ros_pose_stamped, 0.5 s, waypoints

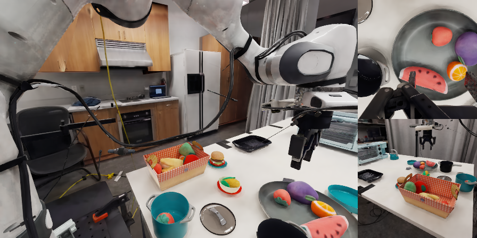R 625 -246 194, -1 2 -100, 99 -11 -1, 69. Camera 120 -323 440, 60 76 -26, 78 -63 -3
pose: {position: {x: 0.6249, y: -0.2459, z: 0.1944}, orientation: {x: -0.746, y: -0.666, z: -0.004, w: 0.011}}
gripper: {position: 0.0694}

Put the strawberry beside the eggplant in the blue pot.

pose: {position: {x: 0.6411, y: -0.2303, z: 0.1272}, orientation: {x: -0.413, y: -0.911, z: 0.001, w: 0.003}}
gripper: {position: 0.0693}
